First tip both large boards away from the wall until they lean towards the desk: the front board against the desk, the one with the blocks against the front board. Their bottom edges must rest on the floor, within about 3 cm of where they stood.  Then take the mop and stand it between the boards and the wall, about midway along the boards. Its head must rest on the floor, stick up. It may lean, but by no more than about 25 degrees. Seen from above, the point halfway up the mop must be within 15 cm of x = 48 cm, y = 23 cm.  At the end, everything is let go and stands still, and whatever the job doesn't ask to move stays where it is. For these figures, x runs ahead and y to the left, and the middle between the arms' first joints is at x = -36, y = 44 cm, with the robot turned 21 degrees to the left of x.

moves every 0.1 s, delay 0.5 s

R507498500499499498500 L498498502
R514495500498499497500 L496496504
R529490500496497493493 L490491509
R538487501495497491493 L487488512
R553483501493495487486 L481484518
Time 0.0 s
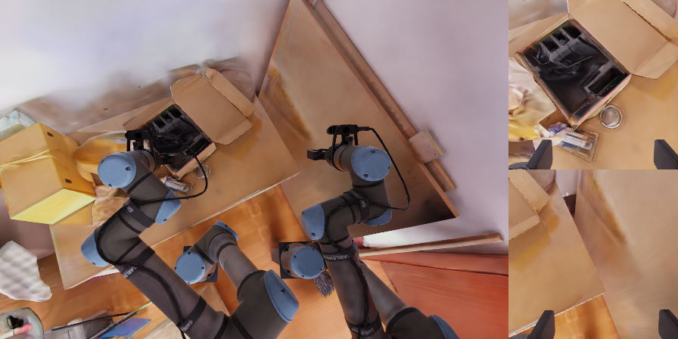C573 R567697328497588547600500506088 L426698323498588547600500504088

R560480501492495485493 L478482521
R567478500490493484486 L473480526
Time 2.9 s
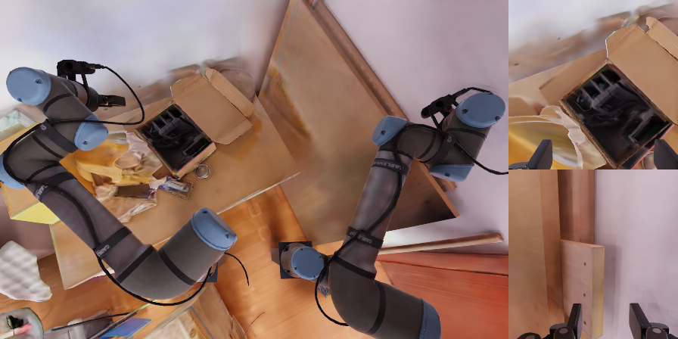C573 R660684333544587520579451537044 L384679362498588547600500504088

R501512500
R501506500500500500460
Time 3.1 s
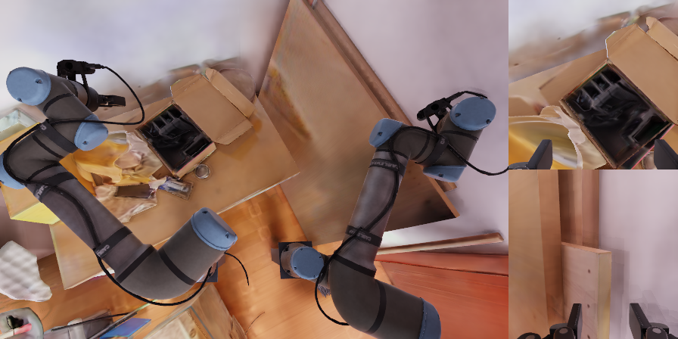C573 R661687333544587520579452537044 L384679362498588547600500504088

R502501501500500500460
R502499501500500500460
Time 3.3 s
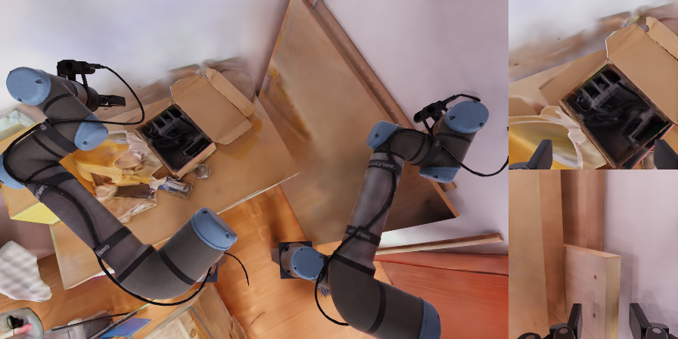C573 R662692334544587520579451537044 L384679362498588547600500504088

R501501500499500500471
R496500498499500500471
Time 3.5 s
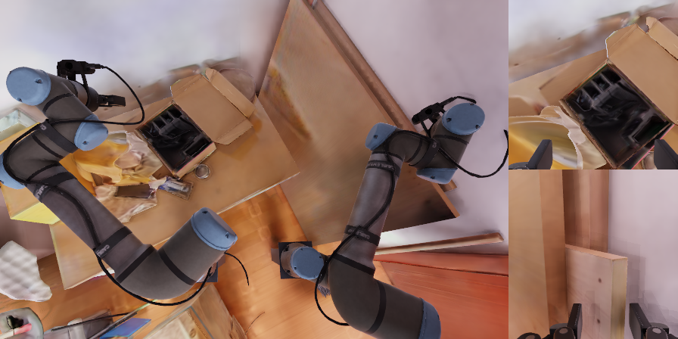C573 R662694334544587520579452537044 L384679362498588547600500504088

R492500496499500500471
R485500492
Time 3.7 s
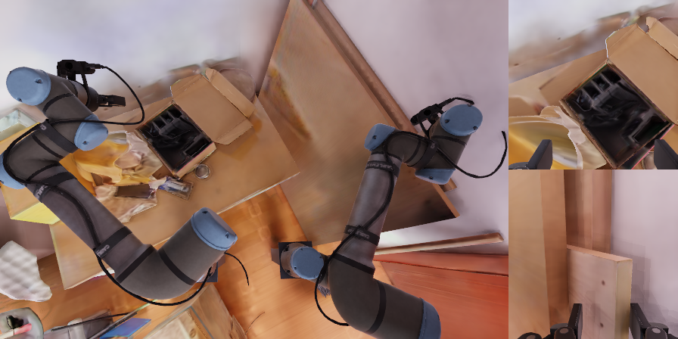C573 R662694334544587520579451537037 L384679362498588547600500504088

R481499490
R476499488500499502490
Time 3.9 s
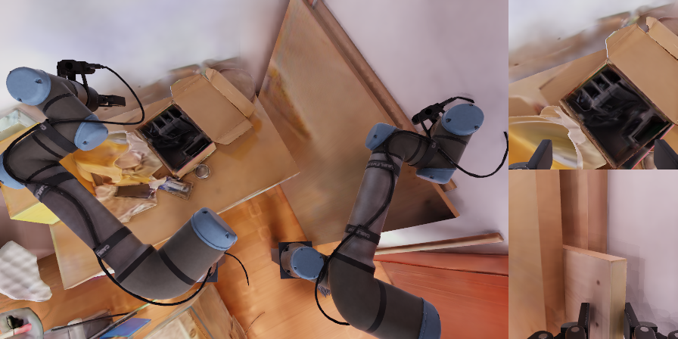C573 R663694334544587520579451537030 L384679362498588547600500504088

R474499487
R468499485499500503490
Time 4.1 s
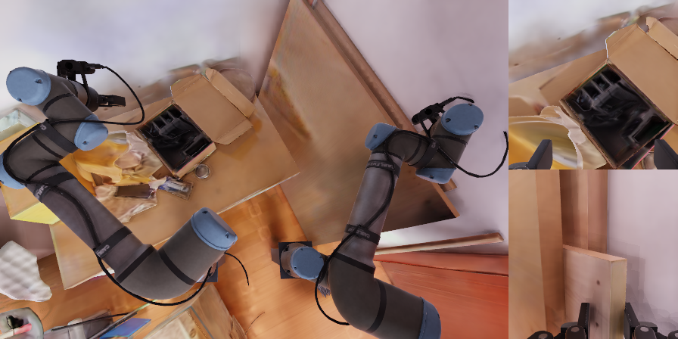C573 R662694334545587520579451537030 L384679362498588547600500504088

R465499483498500502490
R462500482497500504490
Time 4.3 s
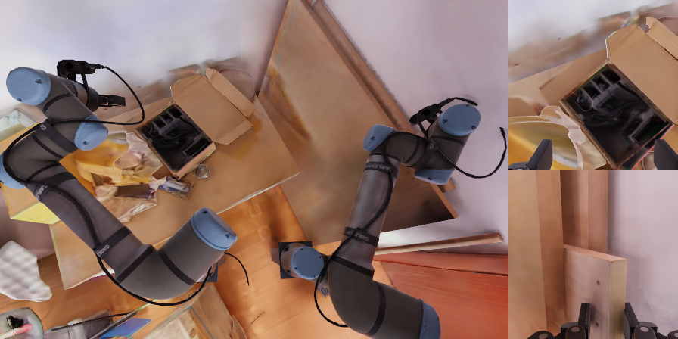C573 R660694333545587520579451537030 L384679362498588547600500504088

R464500482498500504490
R463500482498500505490
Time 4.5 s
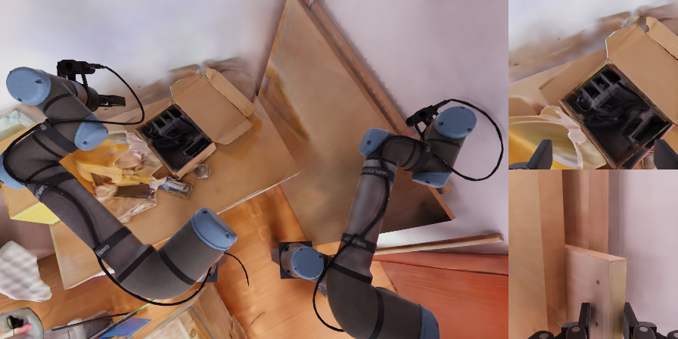C573 R655693331543588520579452537029 L384679362498588547600500504088

R463501482498500504490
R463501482497500504490
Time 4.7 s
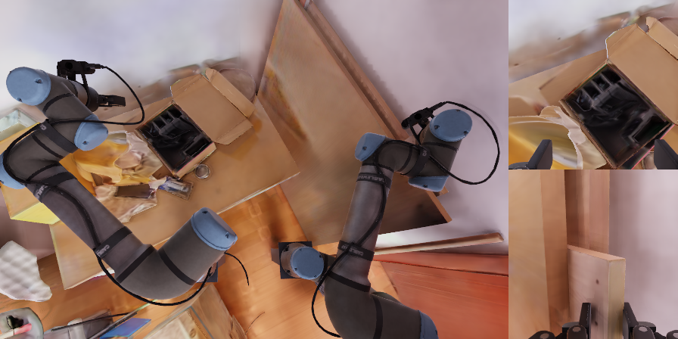C573 R649693328542589519580454537028 L384679362498588547600500504088

R464501482498500504490
R463501482498500505490
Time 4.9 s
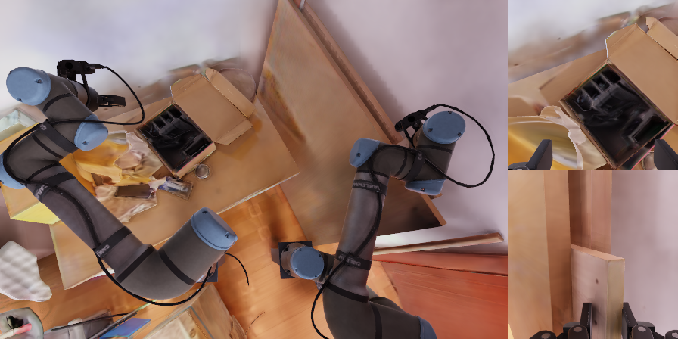C573 R642693325540590518581456538026 L384679362498588547600500504088

R463502483498499505490
R463502483497500504490
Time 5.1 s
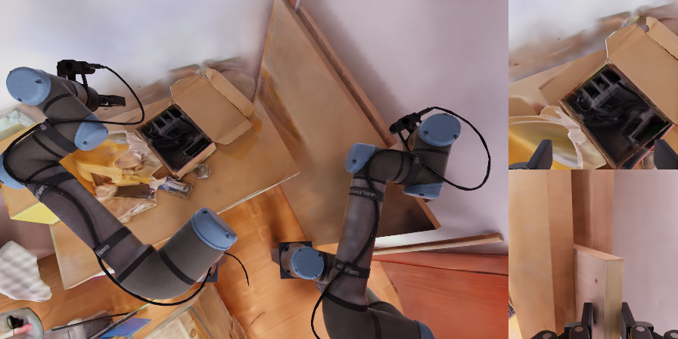C573 R636692322538591517582458539025 L384679362498588547600500504088

R464502483498500504490
R466503484498500504490
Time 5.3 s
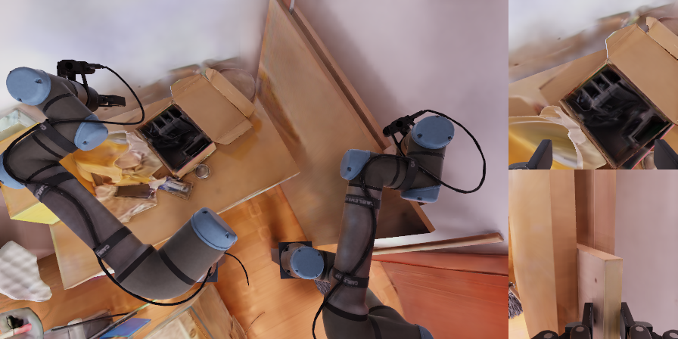C573 R631692319537592516583460539024 L384679362498588547600500504088

R470503486499500503490
R475503488
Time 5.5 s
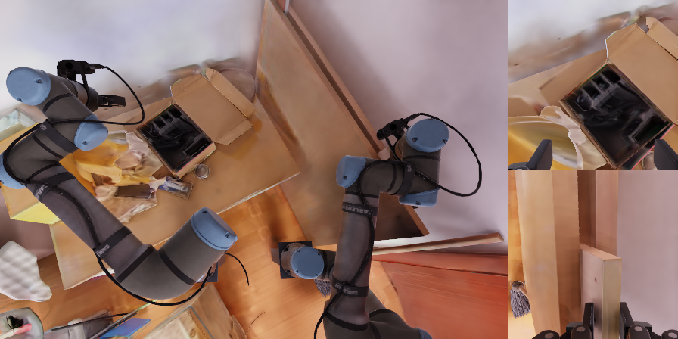C573 R623693315533593515585464539023 L384679362498588547600500504088

R477503489499500501490
R480502490
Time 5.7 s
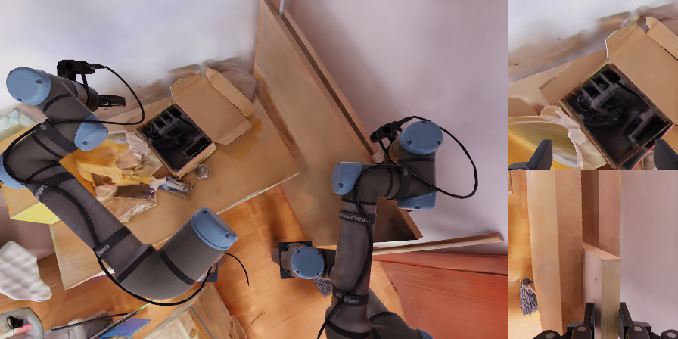C573 R616693312531594513585466540022 L384679362498588547600500504088

R480502490
R482502491500500501490
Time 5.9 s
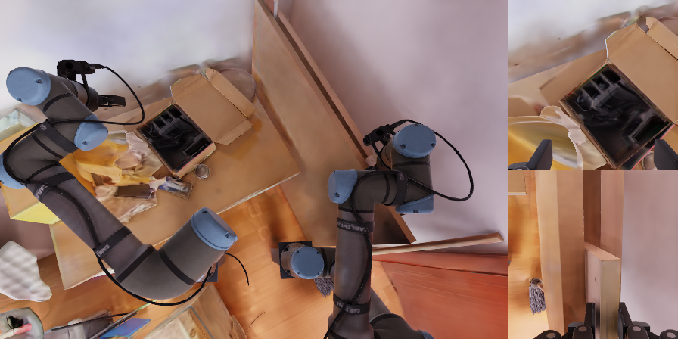C573 R611693310529595513586469540021 L384679362498588547600500504088

R483502492
R488502494
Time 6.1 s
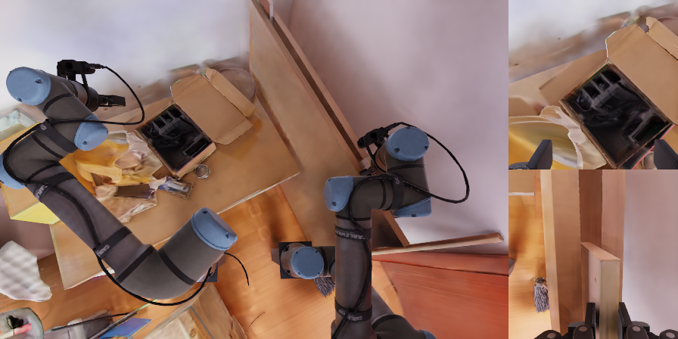C573 R606694308528595512586469540020 L384679362498588547600500504088

R490502495
R495501498500500500529
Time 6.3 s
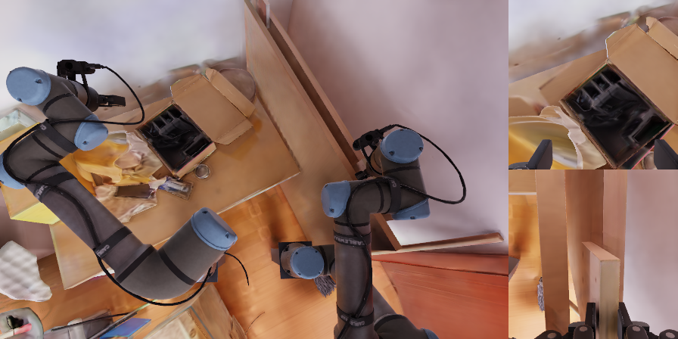C573 R604694307528595512586470541020 L384679362498588547600500504088

R497500499500500500529
R499500500500500500529
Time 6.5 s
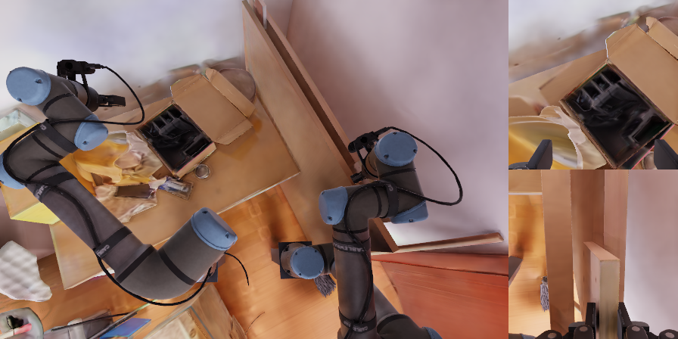C573 R600694305527596512587471541020 L384679362498588547600500504088

R499500500500500500520
R500500499500500500509
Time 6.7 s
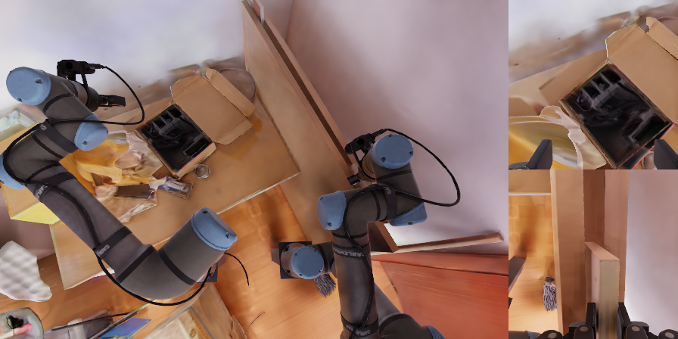C573 R598695304526596512587471541020 L384679362498588547600500504088

hold
hold
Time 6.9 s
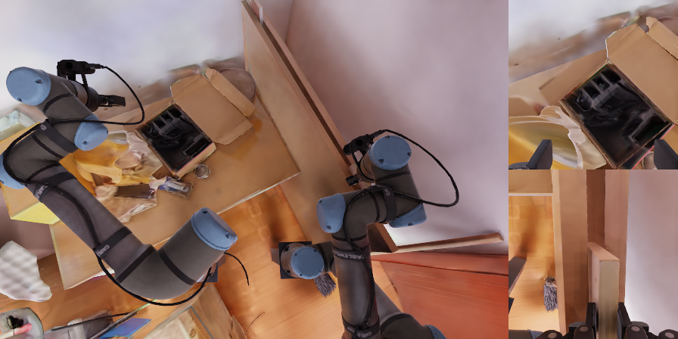C573 R597695303526596512587471541028 L384679362498588547600500504088

hold
R500494496
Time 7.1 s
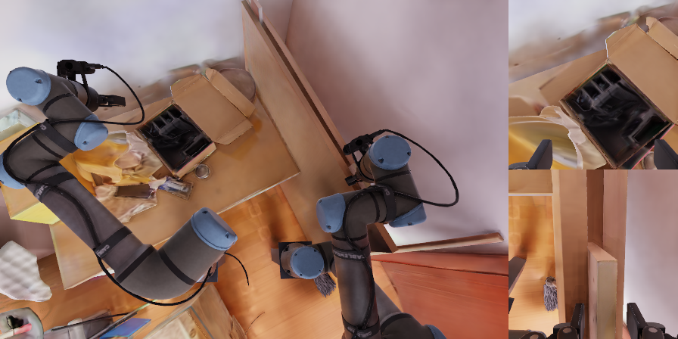C573 R597695304526596512587471541044 L384679362498588547600500504088

R501487492
R503473484
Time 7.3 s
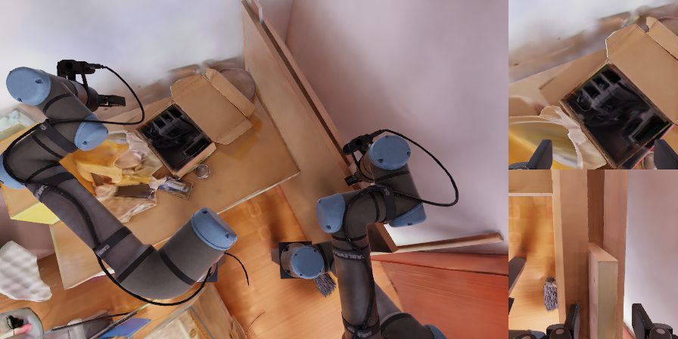C573 R597695303526596512587471541048 L384679362498588547600500504088

R506466478500499500500
R514465470499495500505
R522471465498492501505
R534479458496487501507
